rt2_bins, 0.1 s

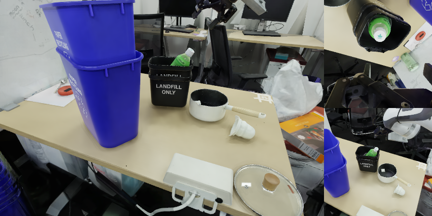R 735 -73 372, 60 22 -77, 20 89 41, 88. Camera 266 496 458, 65 -54 -54, -63 -78 2

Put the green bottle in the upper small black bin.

0 128 128 127 127 128 128 0
